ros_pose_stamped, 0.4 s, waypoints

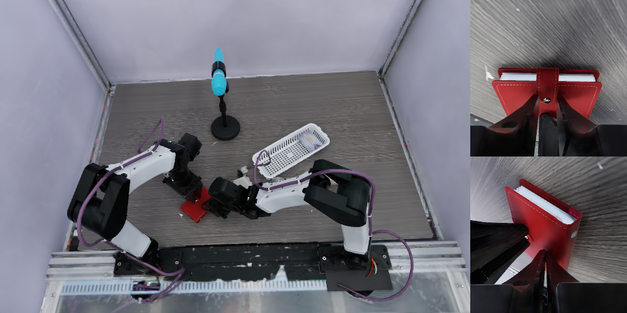R 170 135 30, 43 54 -72, -45 -56 -69, 0. L 198 176 32, 1 5 -100, 77 -64 -3, 20. Camera -196 -2 953, 51 4 -86, -1 -100 -5
right_pose: {position: {x: 0.1705, y: 0.1352, z: 0.0303}, orientation: {x: -0.875, y: 0.307, z: -0.123, w: 0.353}}
right_gripper: {position: 0.0000}
left_pose: {position: {x: 0.1981, y: 0.1762, z: 0.0323}, orientation: {x: -0.906, y: -0.423, z: -0.015, w: 0.021}}
left_gripper: {position: 0.0199}

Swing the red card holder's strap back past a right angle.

right_pose: {position: {x: 0.1684, y: 0.1321, z: 0.0446}, orientation: {x: -0.874, y: 0.314, z: -0.127, w: 0.347}}
left_pose: {position: {x: 0.1943, y: 0.1654, z: 0.0396}, orientation: {x: -0.908, y: -0.418, z: 0.003, w: 0.006}}
left_gripper: {position: 0.0161}
